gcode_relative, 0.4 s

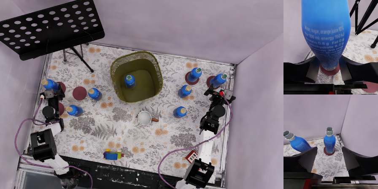R 588 -440 196, 96 -23 -17, -23 -97 1, 86. L 472 484 71, 95 28 -9, 29 -96 0, 52. Camera 300 -60 1547, 14 2 -99, 16 -99 0

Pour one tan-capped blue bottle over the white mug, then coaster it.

T1 G91 G1 X0.0 Y0.0 Z0.0 A0.0 B0.0 C0.0 S87.2
T2 G91 G1 X-0.1 Y-0.2 Z-0.8 A0.0 B0.0 C0.0 S12.2
